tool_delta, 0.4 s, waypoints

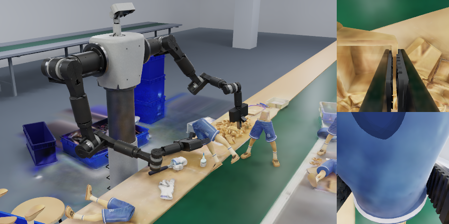R 183 773 1694, 85 -1 53, 51 -31 -80, 59. L 460 891 2157, 12 99 9, -76 15 -63, 3. Camera 1000, 0 34 94, 100 0 0

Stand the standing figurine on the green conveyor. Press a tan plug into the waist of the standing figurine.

R500500500500500500460 L529578484477506504497
